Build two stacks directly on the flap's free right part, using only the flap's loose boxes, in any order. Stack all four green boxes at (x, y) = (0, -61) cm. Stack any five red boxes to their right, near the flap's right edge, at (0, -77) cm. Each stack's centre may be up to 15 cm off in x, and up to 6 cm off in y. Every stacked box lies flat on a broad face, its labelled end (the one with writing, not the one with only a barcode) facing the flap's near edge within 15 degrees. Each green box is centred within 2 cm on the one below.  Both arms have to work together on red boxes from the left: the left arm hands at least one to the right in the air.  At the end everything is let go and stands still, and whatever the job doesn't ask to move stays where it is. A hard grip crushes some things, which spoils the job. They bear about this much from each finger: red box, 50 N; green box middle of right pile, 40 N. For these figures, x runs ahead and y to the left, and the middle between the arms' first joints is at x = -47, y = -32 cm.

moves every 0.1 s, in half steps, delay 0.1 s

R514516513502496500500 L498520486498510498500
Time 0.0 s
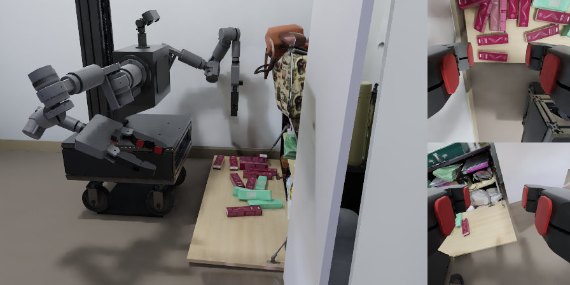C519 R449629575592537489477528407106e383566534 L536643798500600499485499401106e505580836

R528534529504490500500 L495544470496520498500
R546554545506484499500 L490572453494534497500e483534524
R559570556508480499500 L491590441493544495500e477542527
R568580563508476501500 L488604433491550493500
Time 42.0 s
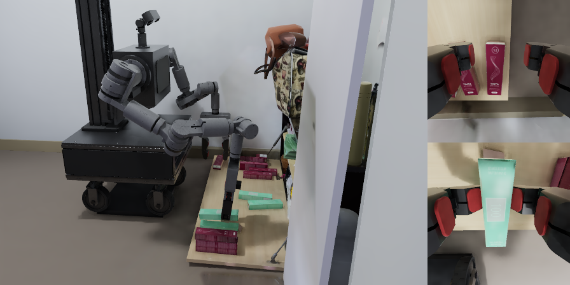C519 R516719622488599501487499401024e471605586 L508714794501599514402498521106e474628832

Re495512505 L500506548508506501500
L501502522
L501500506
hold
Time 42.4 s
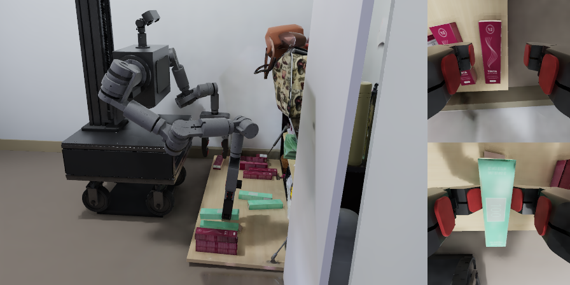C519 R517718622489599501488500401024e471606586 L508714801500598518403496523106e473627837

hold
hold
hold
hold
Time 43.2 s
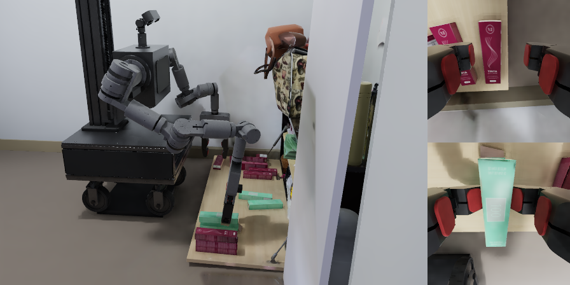C519 R516723621484599501489499401024e472605591 L508714801500598518403496524106e473627837

R502512502500500500540
R500502500500500500540
R500500502500500500540
R500500500500500500540
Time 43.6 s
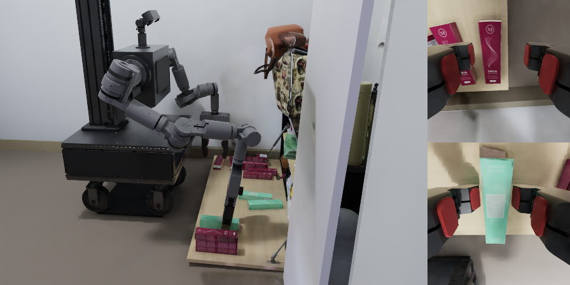C519 R517725622484599501489499401050e473605593 L508714801500598518403496524106e473627837

R500474500500500500540
R500448500500500500522
R513442539501494494528
R523446572502490486507
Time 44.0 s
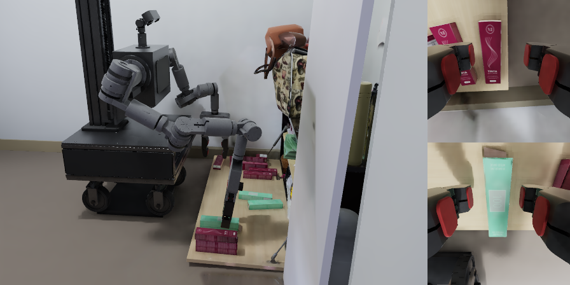C519 R517717624485599500490499400106e473604593 L508714801500598518403496524106e473627837

R530472603504486479500
R534496621503484475500
R537504627503482475500
R537504627503482475500
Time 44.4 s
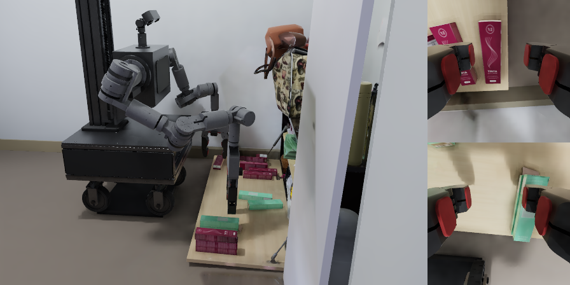C519 R524713645500600502500502400106e473605597 L508714801500598518403496524106e473627837

R539504624503482475500e494516565
R537506629503482475500e492512571
R537504627503482475500
R537504627503482475500
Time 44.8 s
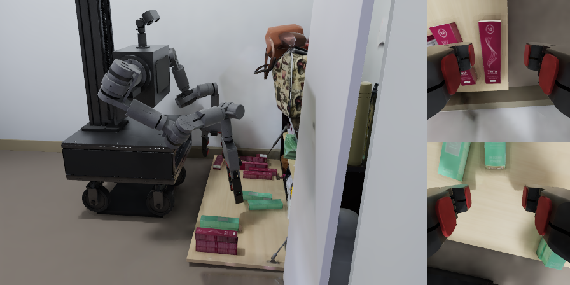C519 R533714676520598506516503401106e472608613 L508714801500598518403496524106e473627837

R534504617501484478500
R531502607502486480500
R523502580502490484500
R514502553503492490500
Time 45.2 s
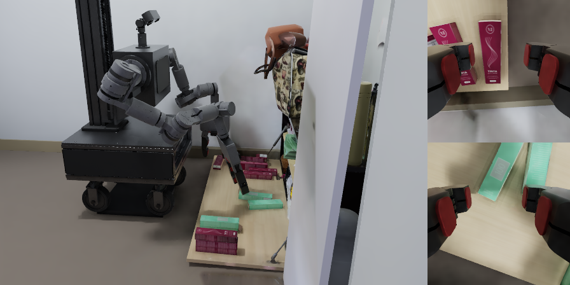C519 R540715699534594511527502404106e470607625 L508714801500598518403496524106e473627837

R507498525502496496500e503488510
R503498506e508488501
hold
hold
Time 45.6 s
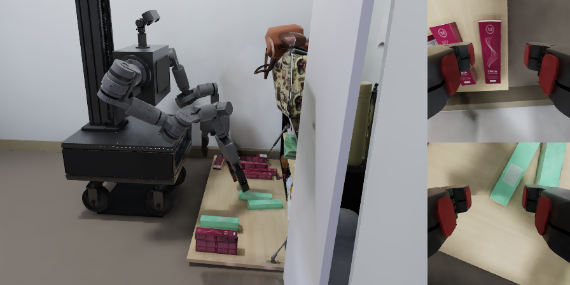C519 R539716701534593512529501404106e470606628 L508714801500598518403496524106e473627837

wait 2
R520516500502506496500
R540532499503514490500
R532550500501510492500
R514568500500504496500
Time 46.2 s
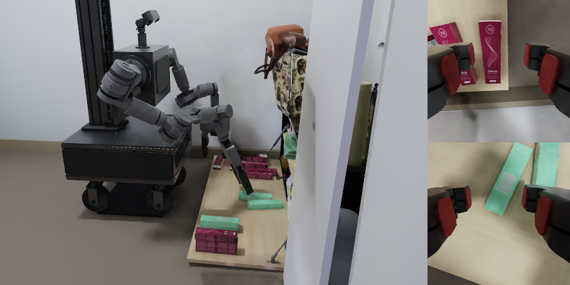C519 R546722699540591509522500402106e469606630 L508714801500598518403496524106e473627837

R504554504
R498538504
R502514504502500500469
R500500500500500500500
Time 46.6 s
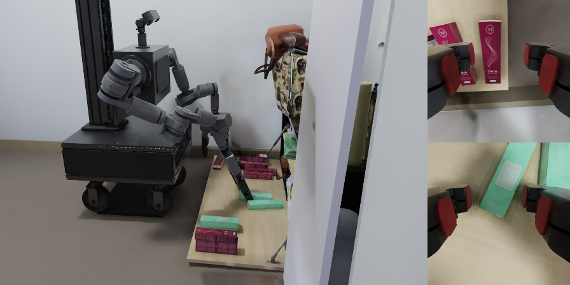C519 R547730700541591510522501402089e469604634 L508714801500598518403496524106e473627837

R500500500500500500533
R496500500502502502540
R498500500500500500512
hold
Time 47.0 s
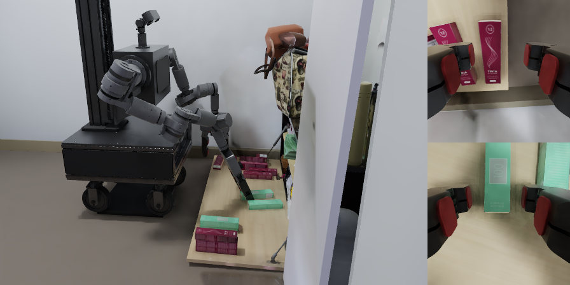C519 R547730699541591510521501402104e469604634 L508714801500598518403496524106e473627837

R500500500500500500505
R500500500500500500460
R500500500500500500460
R500500500500500500460
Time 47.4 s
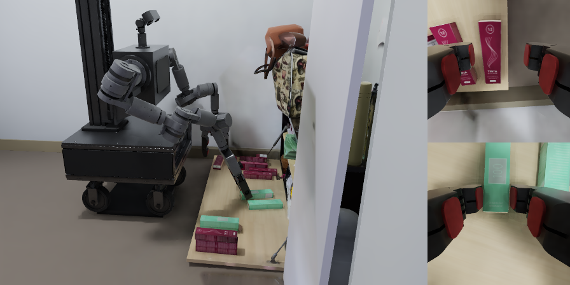C519 R547730699541591510521501402060e469604634 L508714801500598518403496524106e473627837

R500498500500500500460
R500500500500500500468
R500500500500500500489
hold
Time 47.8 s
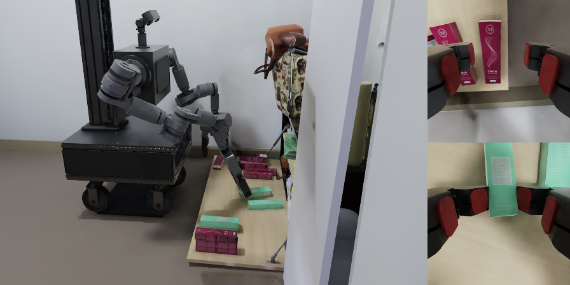C519 R546730700541591510522501402015e469604633 L508714801500598518403496524106e473627837

hold
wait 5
R500476500
R500452500
R482442468500504500497
